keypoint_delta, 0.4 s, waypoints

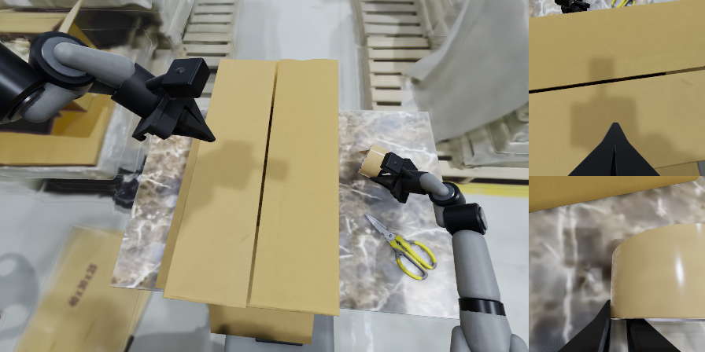R 267 693 294, -61 67 43, 47 -14 87, 12. L -113 342 222, 62 77 -17, -25 -1 -97, 0. Camera 729, -6 91 40, 100 7 0

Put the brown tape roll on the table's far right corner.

R499465515530524498514524479 L500500500
